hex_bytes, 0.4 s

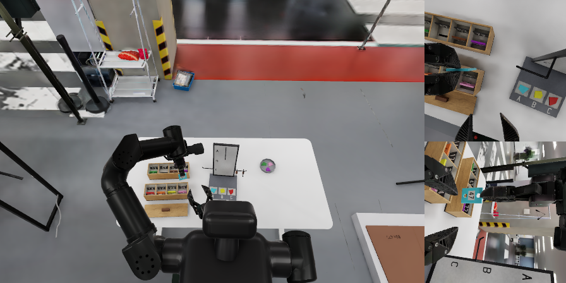R -82 1165 507, -37 17 91, 93 -1 38, 60. L -160 1144 580, 1 100 -3, 28 -4 -96, 5. Camera 1324, 0 82 57, 100 0 0

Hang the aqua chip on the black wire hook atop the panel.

8008008008008008005CE96896F7D083D7FC752FFF
